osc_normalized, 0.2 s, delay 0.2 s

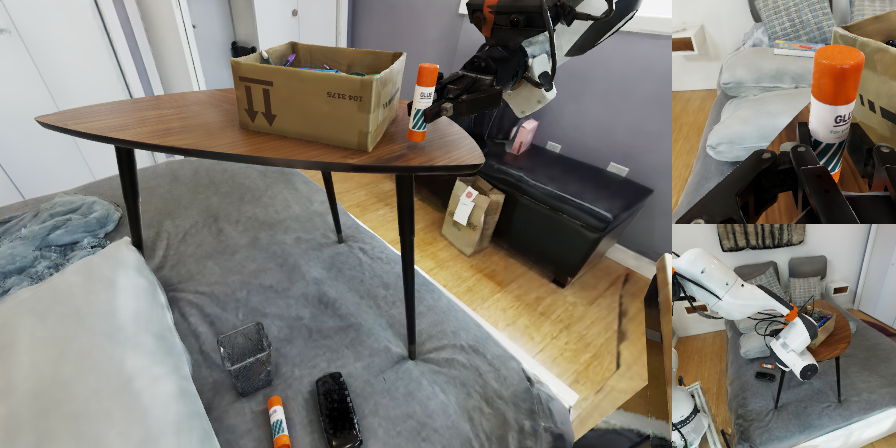R 528 16 55, 37 89 -27, 92 -39 -3, 27. Camera 352 477 204, 46 -65 -61, -80 -59 2

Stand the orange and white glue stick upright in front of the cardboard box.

[0.001, -0.003, -0.014, 0.001, 0.005, 0.001, 1.00]
